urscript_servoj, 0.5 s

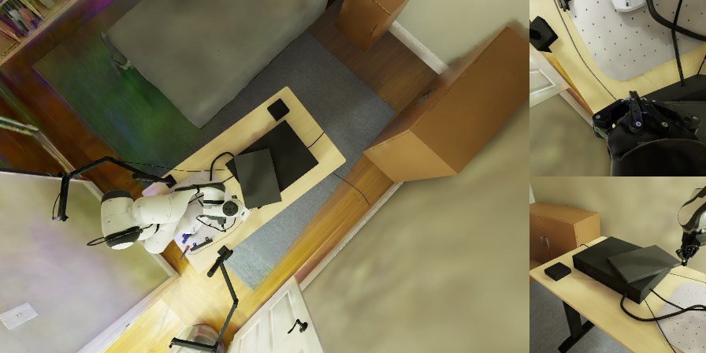R joints 119 -20 44 -161 24 142 -12, 123 337 51, -3 -1 -100, -90 43 2, 0. Camera 194 489 1452, -8 6 -99, 60 80 0
servoj([2.0805, -0.3527, 0.7754, -2.8069, 0.4266, 2.4794, -0.2168])
rq_move(255)

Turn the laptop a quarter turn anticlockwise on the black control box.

servoj([2.0763, -0.3677, 0.7879, -2.8063, 0.4152, 2.4871, -0.2178])
